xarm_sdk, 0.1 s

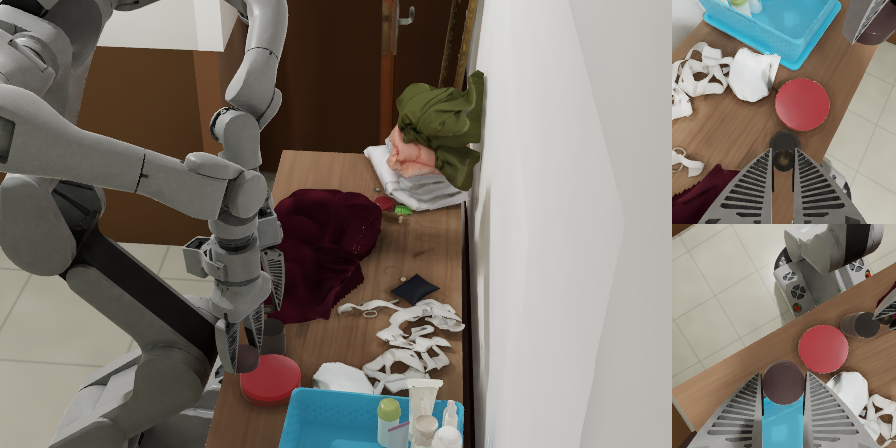R 424 -389 159, 0 0 -100, 40 92 0, 54. L 416 -198 105, 19 -26 -95, -81 -59 -1, 26. Camera 787 -1484 1261, -15 79 -59, 98 18 0
right.set_servo_cartesian([424.1, -388.7, 158.7, 180.0, -0.2, 156.3])
right.set_gripper_position(382)
left.set_servo_cartesian([416.2, -197.8, 104.5, -179.6, -18.6, -54.3])
left.set_gripper_position(182)

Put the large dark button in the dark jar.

right.set_servo_cartesian([424.1, -388.6, 158.7, 179.9, -0.2, 156.3])
right.set_gripper_position(285)
left.set_servo_cartesian([423.3, -212.5, 92.5, -179.8, -18.0, -54.7])
left.set_gripper_position(145)
